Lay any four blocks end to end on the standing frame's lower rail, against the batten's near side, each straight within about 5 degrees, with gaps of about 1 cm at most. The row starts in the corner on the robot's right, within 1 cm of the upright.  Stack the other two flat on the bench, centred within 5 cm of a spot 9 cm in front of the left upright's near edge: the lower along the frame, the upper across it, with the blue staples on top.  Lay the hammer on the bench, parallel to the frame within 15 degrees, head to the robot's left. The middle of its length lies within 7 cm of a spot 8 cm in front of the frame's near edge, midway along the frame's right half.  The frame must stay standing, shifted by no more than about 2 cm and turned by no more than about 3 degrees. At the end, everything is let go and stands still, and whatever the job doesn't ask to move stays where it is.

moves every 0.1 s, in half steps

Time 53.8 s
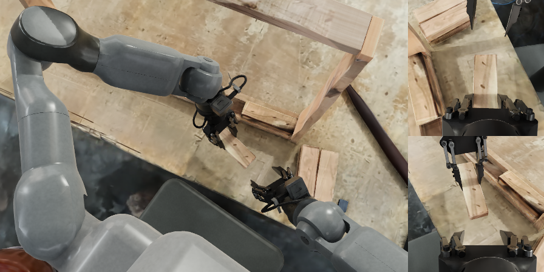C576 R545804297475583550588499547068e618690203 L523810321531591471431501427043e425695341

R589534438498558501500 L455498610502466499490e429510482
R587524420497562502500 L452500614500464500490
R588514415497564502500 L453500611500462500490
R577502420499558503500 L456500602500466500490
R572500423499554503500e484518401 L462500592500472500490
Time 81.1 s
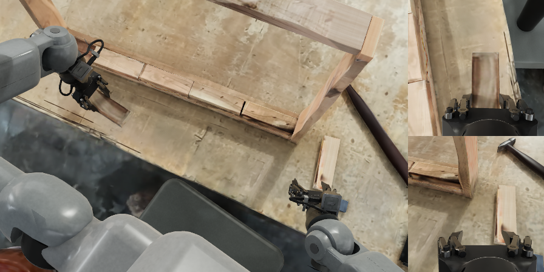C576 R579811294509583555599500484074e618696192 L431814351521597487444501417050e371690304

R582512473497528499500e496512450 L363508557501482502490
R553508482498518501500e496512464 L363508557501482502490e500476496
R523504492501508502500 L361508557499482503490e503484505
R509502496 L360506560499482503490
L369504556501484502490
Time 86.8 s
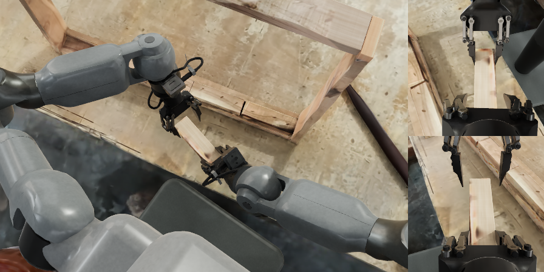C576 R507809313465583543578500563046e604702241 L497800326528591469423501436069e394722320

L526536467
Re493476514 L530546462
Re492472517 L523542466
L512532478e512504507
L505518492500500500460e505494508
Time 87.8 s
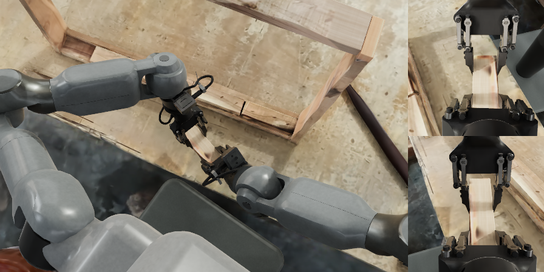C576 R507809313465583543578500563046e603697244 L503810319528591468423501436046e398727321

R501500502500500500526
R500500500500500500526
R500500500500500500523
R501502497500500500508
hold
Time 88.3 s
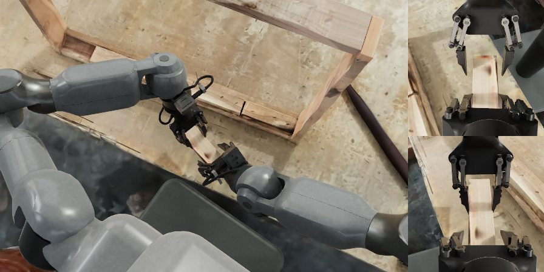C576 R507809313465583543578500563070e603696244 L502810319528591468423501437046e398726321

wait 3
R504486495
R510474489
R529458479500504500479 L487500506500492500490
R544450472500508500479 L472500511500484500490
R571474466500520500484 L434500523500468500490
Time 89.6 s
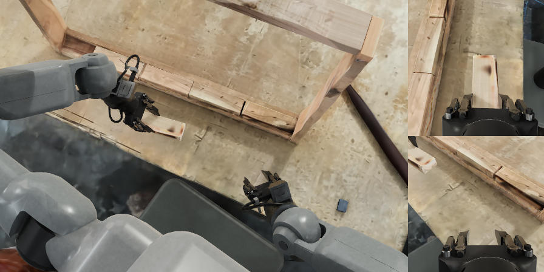C576 R538806298481583552593499536050e616692215 L474810333541590488468502405046e374698308

R628524436498540501500e518518358 L371504540499442503490
R630520435500540500500e510518353 L369506540499440503490
R630520433498542501500 L369506540499440503490
R631516434498542501500 L368506543498440504490e510418486
R632516436498542501500 L369506544498440501490e515432493
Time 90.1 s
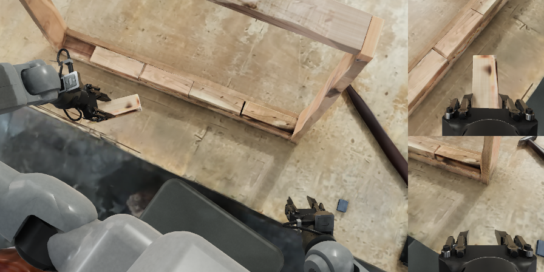C576 R568810283499583555600500503050e618694183 L442810346542590511523501403046e372671301

R635514436500542500500 L366506546499440503490
R625514439500538500500e472506397 L365506545499440503490
R615512442500536500500e471506411 L368504547499440503490
R583510458500526500500 L369502549499440503490
R554506472500518500500 L369502551501440502490
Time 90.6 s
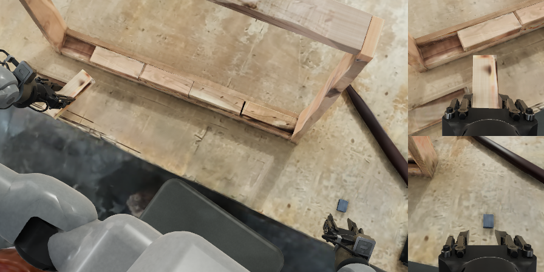C576 R597814270515583553596500472050e612694161 L407811359528591531575500433046e373663298

R524502489500508500500 L377500549501444502490e505494504
R511500495 L385500543501448502490e505496508
L417500530501464502490
L445502519501478502490
L478502507498490501490
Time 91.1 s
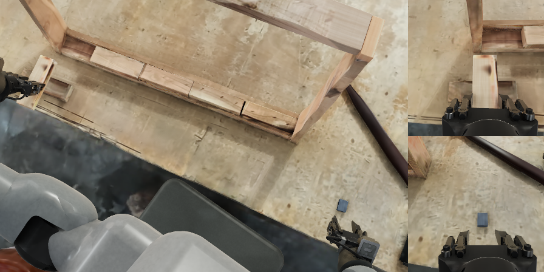C576 R599814269517583553595500470050e611694160 L386810368515591540592501462046e374662298

L494502502
hold
hold
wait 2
R505514511 L504512507
R509526521 L506524513
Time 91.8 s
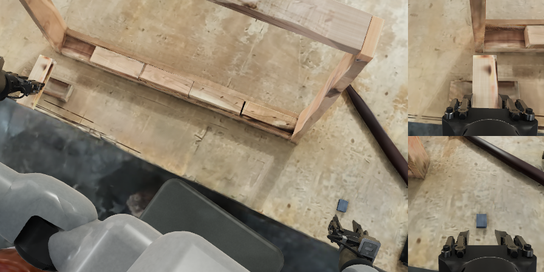C576 R601815270517583553595500469050e612695162 L385812369515591539593501463046e373664299

R511542531 L506536517502502499490
R509552537 L503542519
R505546530 L501534513
R500532519 L499524510
R499524513 L498514504499500503521
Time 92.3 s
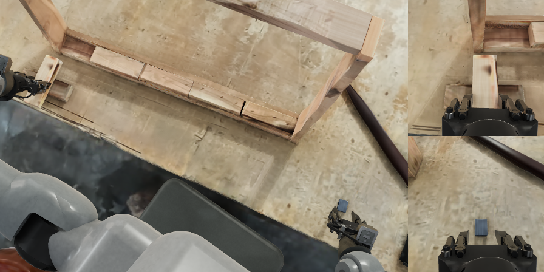C576 R603824276517583553595500470050e616697174 L387820372515591540593501463046e373672302

R499522510 L497508499499500503521
R497514507500500500460 L500502500500502500518
R497508502500500500460 L499502498500502500506
R498502501500500500460 L497486495
R498502501500500500476 L497472492
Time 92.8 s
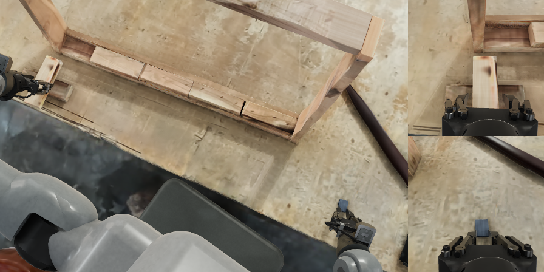C576 R603826277517583553595500470024e617698177 L386818372515591540593501462065e373671302

R497502499500500500476 L509456487500506500481
R497502499498500501476 L525450479499514498481
L561460473500530500487
L589474469500544500500
R498486497 L618480457499556498500
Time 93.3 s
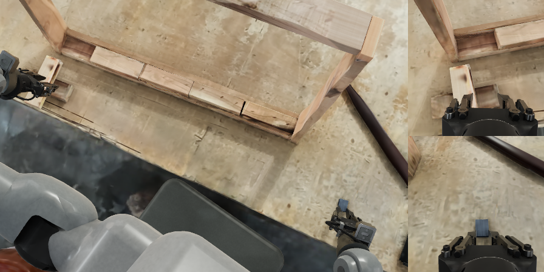C576 R603826278517583553595500470024e617698178 L396810367522591536583502445048e374663299

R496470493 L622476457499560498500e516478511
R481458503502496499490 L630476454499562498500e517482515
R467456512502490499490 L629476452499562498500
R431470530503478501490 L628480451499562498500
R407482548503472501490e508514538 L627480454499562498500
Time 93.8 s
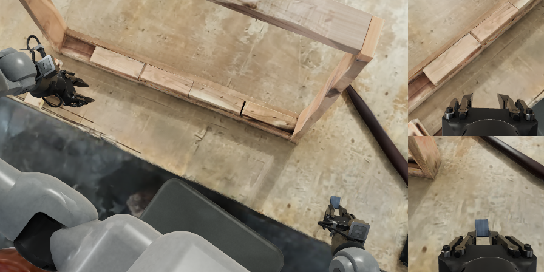C576 R593819280512583554598499480024e616697177 L430804355538591517536502407048e376661302

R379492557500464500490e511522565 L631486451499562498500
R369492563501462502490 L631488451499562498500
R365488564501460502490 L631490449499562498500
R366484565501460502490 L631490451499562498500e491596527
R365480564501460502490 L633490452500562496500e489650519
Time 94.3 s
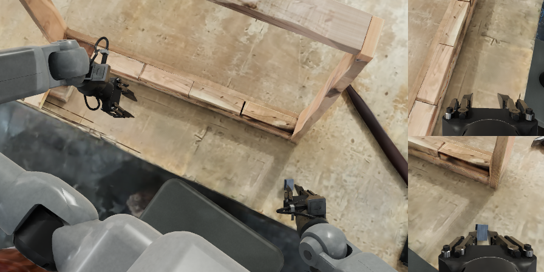C576 R562817294493584554599500512012e618701196 L462802341540591492480501402048e375680307

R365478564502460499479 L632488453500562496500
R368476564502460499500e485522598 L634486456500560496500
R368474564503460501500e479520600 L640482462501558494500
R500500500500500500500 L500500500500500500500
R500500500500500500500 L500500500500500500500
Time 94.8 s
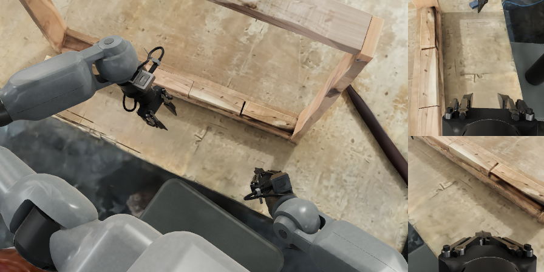C576 R541814303482584552594499534000e616704213 L481801333536591478448500415048e379720307

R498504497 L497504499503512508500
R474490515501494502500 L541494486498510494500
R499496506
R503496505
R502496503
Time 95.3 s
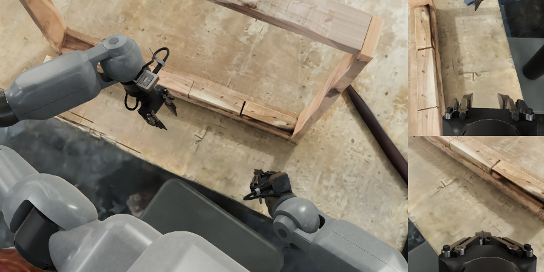C576 R539814303481584551594500535000e616704214 L484801332535591477444500417048e382724308

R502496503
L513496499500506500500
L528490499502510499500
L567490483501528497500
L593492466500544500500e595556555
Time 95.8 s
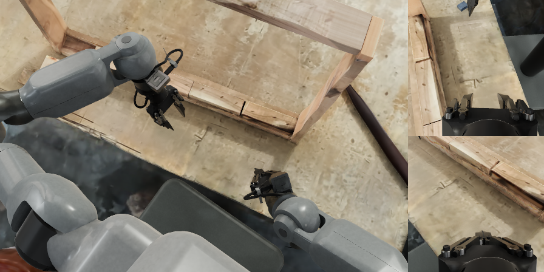C576 R540814303481584551594500535000e616703214 L492800330531591473433501426048e388729311

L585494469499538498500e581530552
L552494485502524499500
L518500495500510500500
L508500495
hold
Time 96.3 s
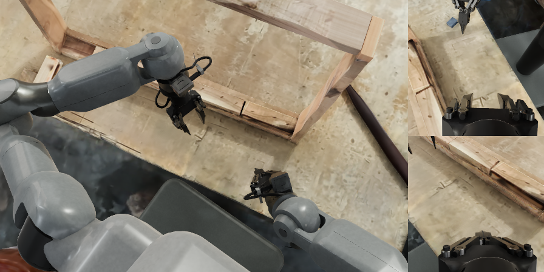C576 R540814303481584551594500535000e616703213 L501799326527591469422501437048e399734318

hold
hold
R511500491500506500540
R523500480500510500540
R552502455500524500540
R575504432500536500524
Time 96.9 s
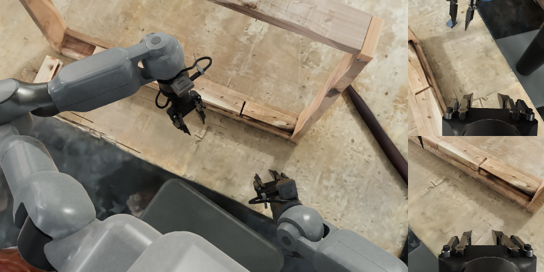C576 R547813299488583554597499524042e617703206 L501799326527591468422501437048e399734318

R584508417498540501511
R584506417498540501500
R564506437500530500500
R541506457498520501500e496504438
R519504478498510501500e497506466
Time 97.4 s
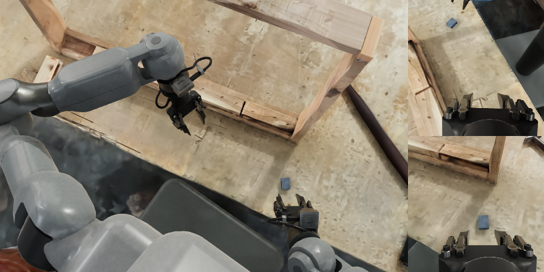C576 R562814285501583555600499499049e618703188 L501799326527591468422501437048e399734318

R507502493
hold
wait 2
R501514509
R500526519
R501542531500498500500
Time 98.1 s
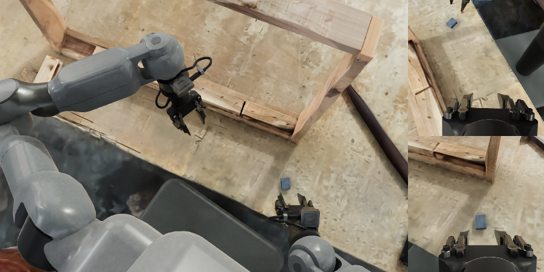C576 R563817287502583555600500498049e617705189 L501799326527591468422501437048e399734318

R499552539
R499544532
R496532519
R495524510
R497522509
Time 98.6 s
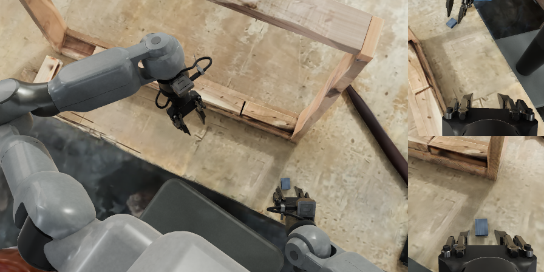C576 R564826292501583555600500498049e617710197 L501799326527591468422501437048e399734318

R497514507500498500460
R498506504500498500460
R498502501500498500461
R500502500500500500477
R500502500500500500476
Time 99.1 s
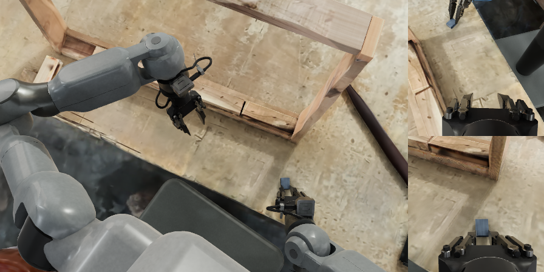C576 R563827293501583555600500499024e617710198 L501799326527591468422501437048e399734318

R500502500500500500476
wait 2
R500486496
R498470494
R483458504502494499490
R468454513502488499490
R432464535503476501490e498502530
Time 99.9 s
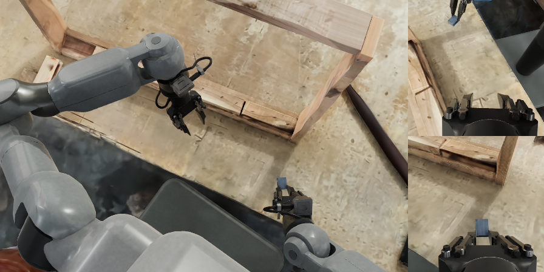C576 R558820293497584555600499506024e617708199 L501799326527591468422501437048e399734318

R404476555503466501490e492514562
R381478563501458502490
R371476566501454502490
R371466569503454501490
R373462568504454500490
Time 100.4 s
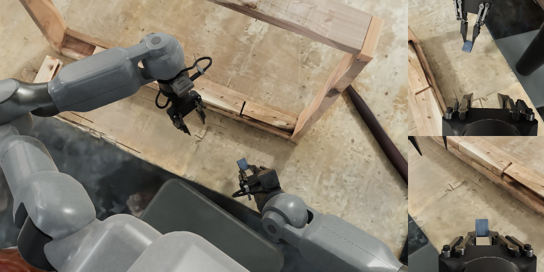C576 R529815306477584550591501541024e613709220 L501799326527591468422501437048e399734318

R378460565504456500490
R387460561503460498490
R419470545502472499490
R447478532503480501490e470458564
R478490514502490499490e483464537
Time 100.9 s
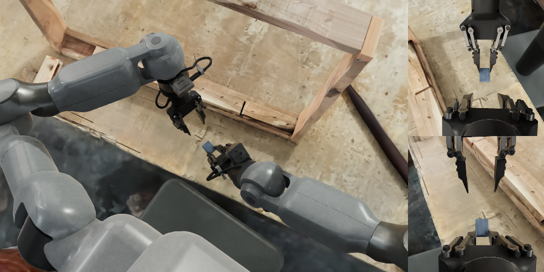C576 R508809316465583543578501563024e605705239 L501799326527591468422501437048e399734318

R497494507
hold
hold
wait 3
L508510490
L517522479
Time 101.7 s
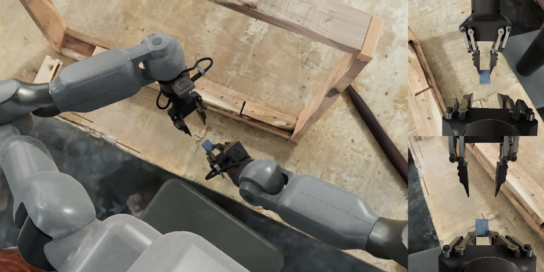C576 R508809317465583543577500564024e604702241 L502800325527591468423501437048e400734318

L527538468
Re492472517 L530544462e515498512
Re491466520 L519536471e508484516
L506524487
L503516498
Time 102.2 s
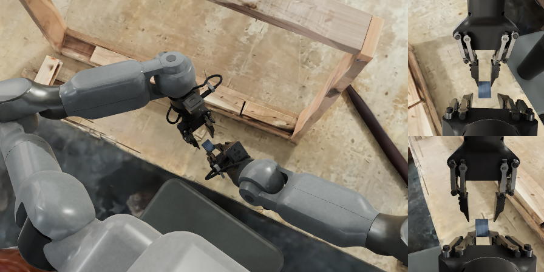C576 R508809316465583543577499564024e603699243 L508808319527591468422501437048e402735320

L505518497
Re493476514 L503514498501498502460e499486510
Re491474515 L499508498500498500460e499478513
L496502505503500501463
L496502505503500501477
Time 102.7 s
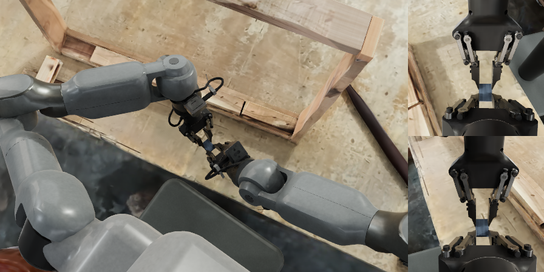C576 R508809317465583543577499564024e603697244 L508810318528591468423501436024e403733321

L498502504501500502477
L498502504500500500477
R500502500500502500527 L498502504
R500502500500500500527 L498502504
R500500500500500500523
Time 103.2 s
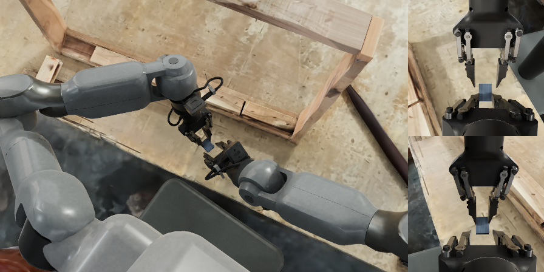C576 R508809316465583543577500564045e602696245 L508810318527591468423501436024e403733321

R501498502500500500508
hold
hold
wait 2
R502486496
R508474490
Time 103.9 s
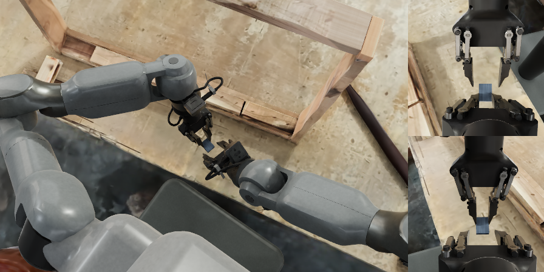C576 R508807316465583543577500564049e603695243 L508810318527591468423501436024e402732321

R530458483503502501500 L486498504500496500490
R548450478 L473498510500492500490
R581472481502506499500e537456436 L439498523501484502490e441452486
R604496488503508498500e536468427 L414498532501478502490e420432476
R628516489505510497500 L385500543501472502490
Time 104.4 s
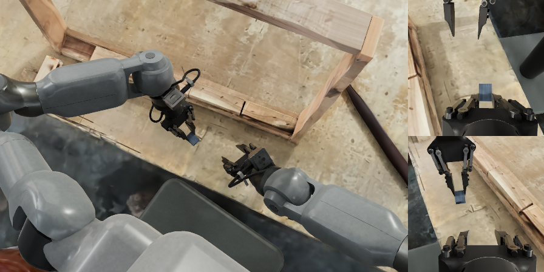C576 R521801312466582545578498562049e610687232 L497809323531591472430501428024e392724318

R638524489506512498500 L380498542500468500490
R648528490506514498500 L373498546499468503490
R648528490505514497500 L373498544499468503490
R648524497505512497500 L373498546501468502490
R646522508505512497500e514514429 L368500547500468504490
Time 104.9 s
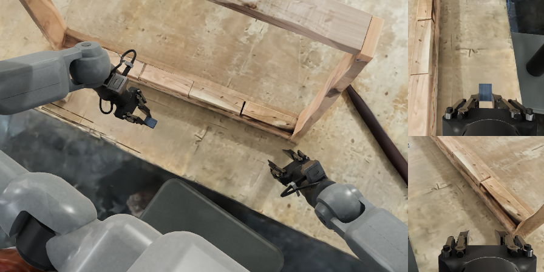C576 R557807311471580553583494555049e617686212 L465808336539590483456502410024e374694307

R647520524505510497500e510518449 L369502544500468504490
R640518533506510498500 L368502547499466503490
R639512549505508497500 L367502545499466503490
R631512556505506497500 L365502549499468503490e513422494
R626508569505504497500 L366502546499468503490e517434501
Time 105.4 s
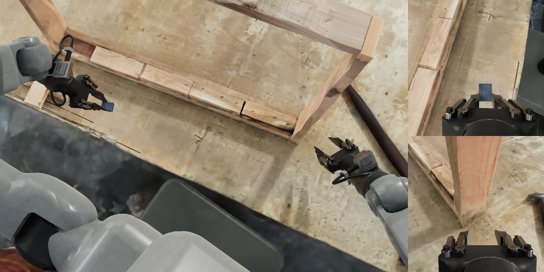C576 R589810322474577558586491550049e617690209 L435807348543590494484501401024e372673302

R623510568505502497500 L363502550499466506490
R622508571505502497500 L364500547499466506490
R623510568504504495500 L365498549500468504490
R611510564504502495500e483546551 L364498547499468503490
R600510559e480552554 L364500547499466503490
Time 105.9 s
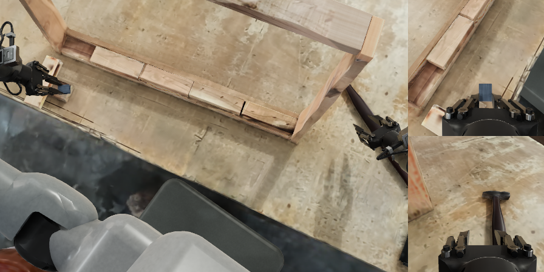C576 R618811338476576561586487549049e614696221 L403806361543590506513501401024e374668302

R570510543502502499500 L372500545500468504490
R547508529 L386500538499472503490e503514512
R516506514 L420500528499482503490e503512512
R506504506 L444502517499490503490
L478502507
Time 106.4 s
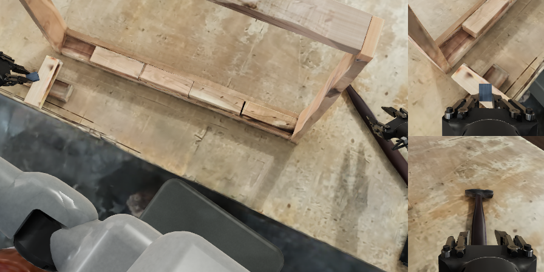C576 R626811343478575562586486549049e612702227 L383806369540591514530501405024e374670304

L488504500
L498502497
hold
hold
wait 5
R499508506 L507512503
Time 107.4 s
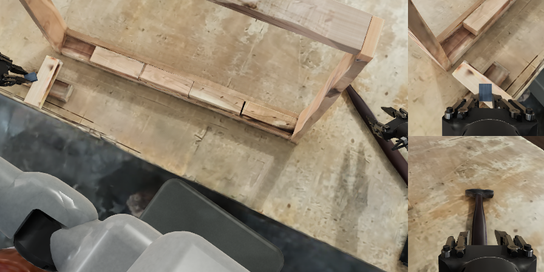C576 R626812343477575562586486549049e612702227 L382806368540591514531501405024e374671304

R496518512 L513522506
R489538524502502499500 L518534510
R483552532 L519540514
R480552527 L512534511
R484542523 L507524507
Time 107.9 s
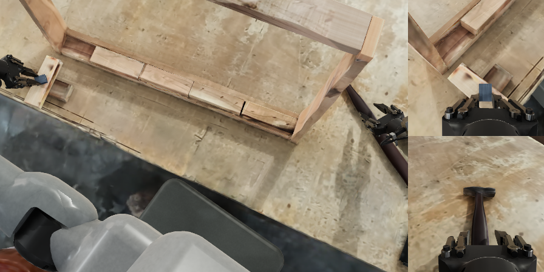C576 R624821349478575563587485547049e607710234 L386814370540591513531500405024e373678305

R491530515 L499512506501500502521
R493526512 L499506503501500502521
R496516505498500501460 L497502502501500502518
R497508502498500501460 L498502501500500500506
R501502502500500500460 L496490500
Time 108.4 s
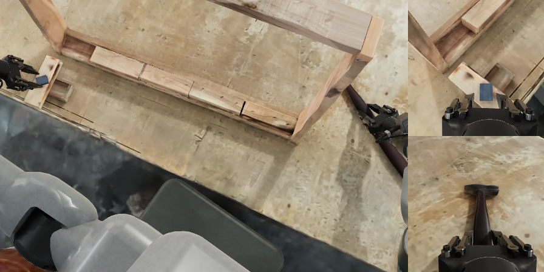C576 R622825351478575562587486548035e604714237 L386815370540591514531501405043e373678305

R500502500500500500466 L494478499
R500502500500500500466 L484448498
R502502499500500500466 L478428492
L467420490
L462424486
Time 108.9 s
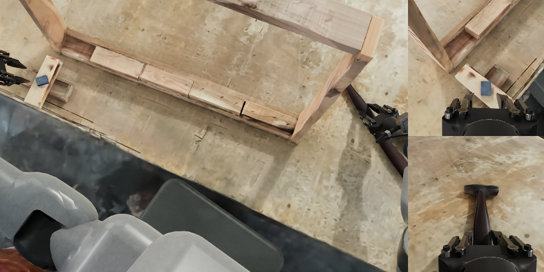C576 R623825351478575562587486548035e604714237 L381800369540591514530501405043e375668303

R490496507 L471446488
R480490513 L480466494
R475472514 L495486496
R480452513 L497494499e506492506
R498418511 Le507494507
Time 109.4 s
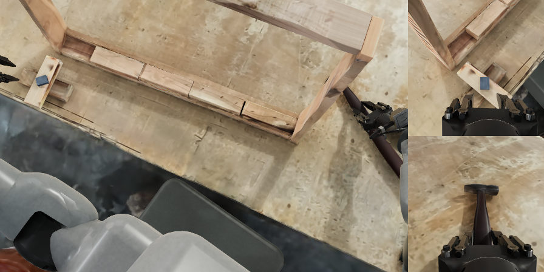C576 R617821352477576561587487548035e606710236 L378794367540591513531501405043e376662302

R509396511
R512402500
R508420490504498500490
R500456452502494499490
R495478427502492499490
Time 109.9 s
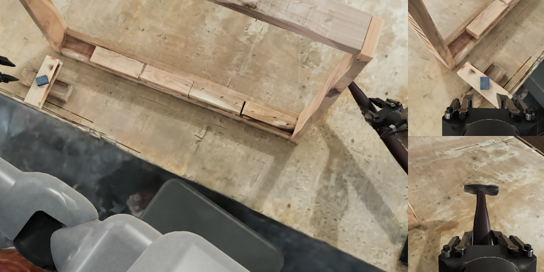C576 R617806347476576561585486551035e612697226 L378794368540591513531501405043e376662302

R489490395503488501490e535480399
R485492377503486501490e534482383
R479486371504488502490
R474482371503488501490
R465480375501486502490
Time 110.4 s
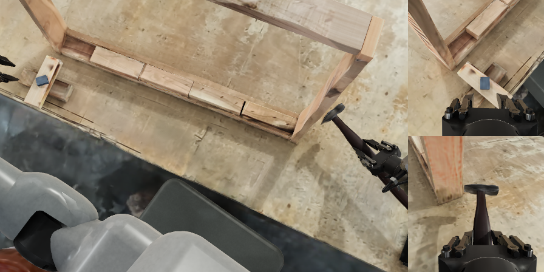C576 R609807315468576557577486562035e618693201 L378794368540591514531501405043e376662302

R457478378504486502490
R440478389504488502490
R427482395501488502490
R411484422503488501490e487504411
R403488446504490502490e487510432
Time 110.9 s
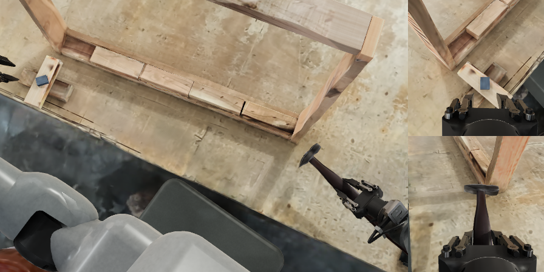C576 R594805291462576553570486570035e617690178 L378794368540591514531501405043e376662302

R386494486504488502490
R373500513502484503490
R365504542501482502490
R367508555501482502490
R366506565503480501490e507526603
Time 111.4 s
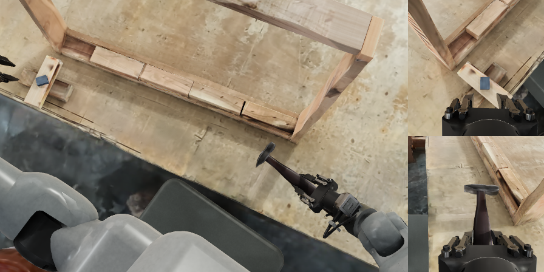C576 R563808295456576548561486578035e618693189 L378794368540591514531501405043e376662302

R367508567501480502490e501532609
R366508570502482503490
R368510571502482503490
R368510569503482501490
R369508570503482501490
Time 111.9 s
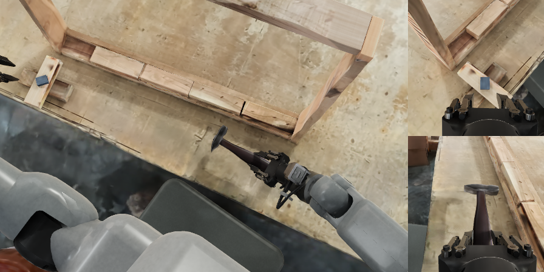C576 R537812309450576543551486585035e616700214 L378794368540591514531501405043e376662302

R366508570501482502490
R369508570501482502490
R376506566503482501490e444542598
R384504560503484501490e444540586
R415500545502490503490
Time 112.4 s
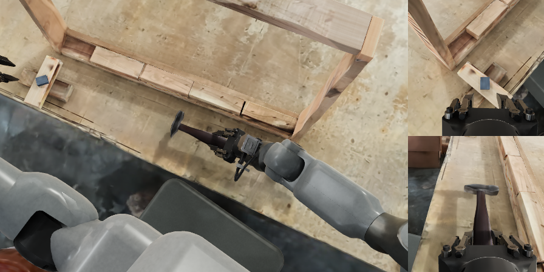C576 R506816325445576535539486591035e604709240 L378794368540591514531501405043e376662302

R441498531502494503490
R475496516
R489492509
R497490507
R497492507
R497492507
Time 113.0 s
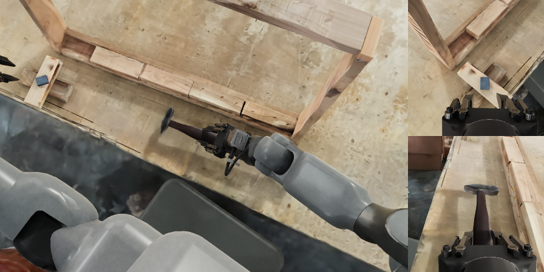C576 R501816327444575535537486592035e600711244 L378794368540591514531501405043e376662302

R499492506
R499494503
R499496503
hold
hold
R494512502
